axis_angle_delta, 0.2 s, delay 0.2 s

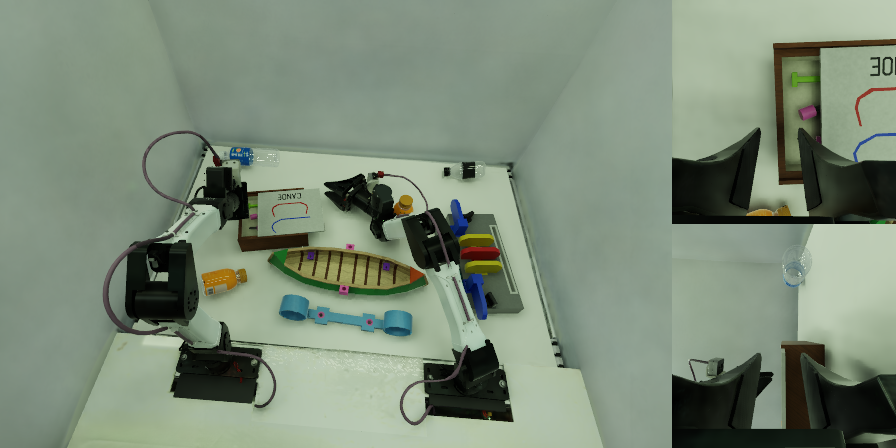R 539 76 68, 61 79 0, 0 0 -100, 41. L 394 336 113, 70 11 -71, 16 -99 0, 39. Camera -195 21 944, 56 2 -83, 7 -100 2

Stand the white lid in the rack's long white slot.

right position: -1.9 2.5 -0.1; rotation: 0.00 0.00 1.00 2.7; gripper: 4.2
left gripper: 4.0
